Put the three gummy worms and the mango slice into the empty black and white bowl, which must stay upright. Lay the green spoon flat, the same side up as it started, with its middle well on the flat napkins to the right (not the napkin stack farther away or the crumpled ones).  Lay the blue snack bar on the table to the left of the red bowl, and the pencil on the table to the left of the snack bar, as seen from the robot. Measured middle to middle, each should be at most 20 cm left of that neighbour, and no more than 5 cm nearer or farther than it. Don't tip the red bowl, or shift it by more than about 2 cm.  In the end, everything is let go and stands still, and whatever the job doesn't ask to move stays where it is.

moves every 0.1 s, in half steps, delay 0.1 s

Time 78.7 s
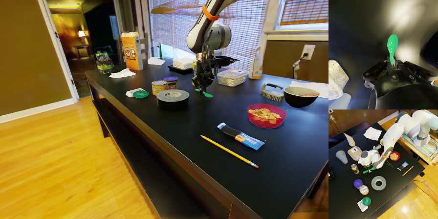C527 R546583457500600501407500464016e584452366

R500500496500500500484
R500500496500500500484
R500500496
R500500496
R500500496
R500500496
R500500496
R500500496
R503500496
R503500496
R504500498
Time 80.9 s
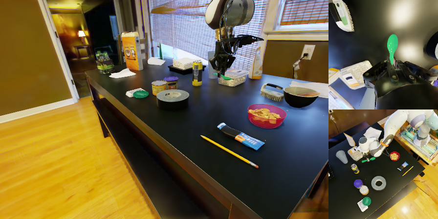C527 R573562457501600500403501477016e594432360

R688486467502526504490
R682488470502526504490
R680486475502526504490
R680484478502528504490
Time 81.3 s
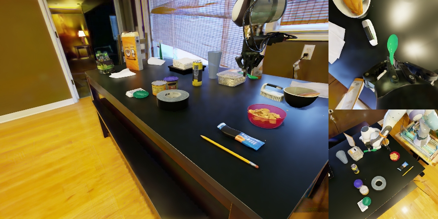C527 R603562452501600499400501493016e604425359

R681484481502528504490
R680484484504528503490
R679486487504528503490
R680488488504530503490
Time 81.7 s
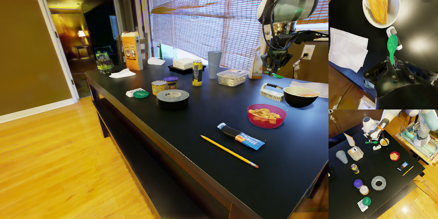C527 R632562449501600499400501509016e613423360

R678494489504530503490
R680502493504530503490
R667520494503528501490
R657540501503526501490
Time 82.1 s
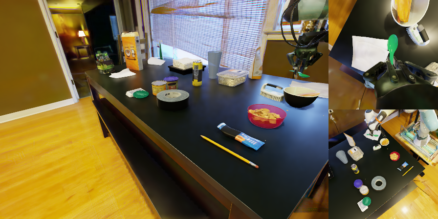C527 R660562445500600499404500526016e623423362

R624558510502520499490
R596572521502514499490
R559576527502506499490
R535574532
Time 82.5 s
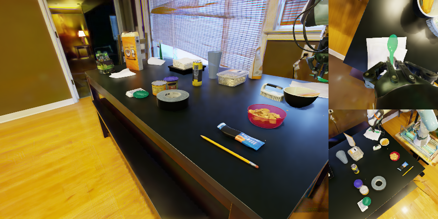C527 R679568441500600499408500538016e630428366

R518564534
R512552534
R509540533
R508530532
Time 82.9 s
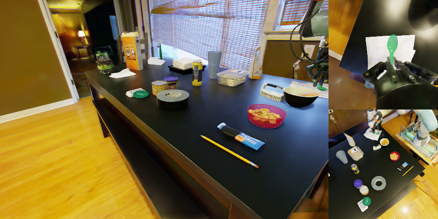C527 R681578441500600498408501539016e632434370

R510518531
R509510529
R509504529
R508502527
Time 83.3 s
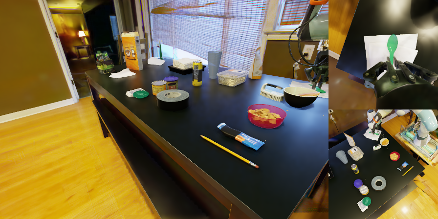C527 R682580442500600498408501539016e632436372

R507502525
R507504525
R508504521
R507504514
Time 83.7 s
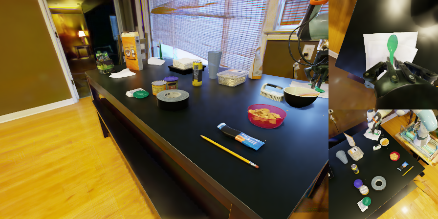C527 R682580444500600500408500538016e633437372

R503504507
hold
hold
hold
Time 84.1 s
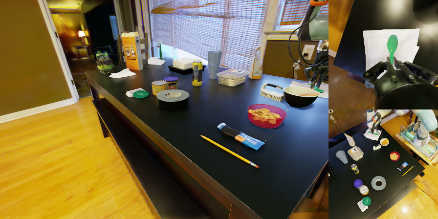C527 R683581445500600500407500538016e634438373

hold
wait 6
R499496498499502498520
R499496498499502498520
R499476498499502498520
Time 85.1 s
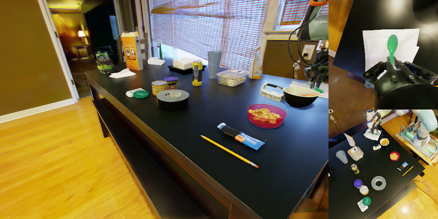C527 R683581446500600500407499538020e634438373

R499456498499502498512
R498416496500502500511
R497382493498502501508
R492368484496502502540
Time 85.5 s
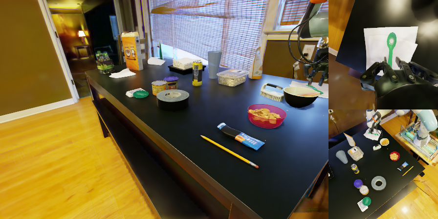C527 R684576448501600502407500537042e633436371

R491364476495502503538
R488388470495502503540
R488414466492502502532
R490450465492502502523
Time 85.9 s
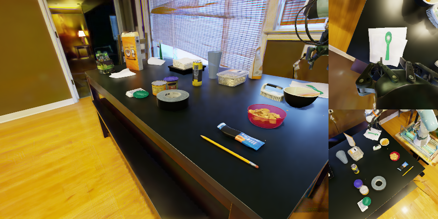C527 R684558449500600504407499538069e631427365

R492476468491502500515
R494490472491502500506
R496496473493502499500
R497496475493502499500
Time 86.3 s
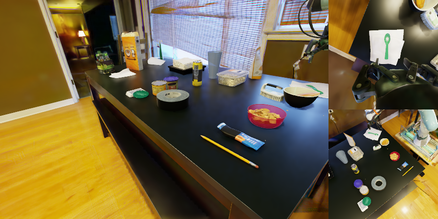C527 R683554448499600503408498538088e631423362

R498494477493500499500
R498492481493500499500
R497492488
R497494495
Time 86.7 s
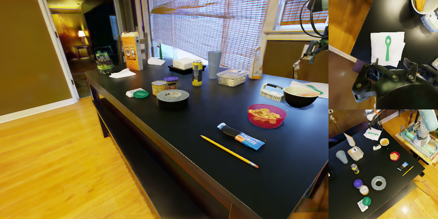C527 R683554446500600500408500538088e631423361

R498498496
hold
hold
hold
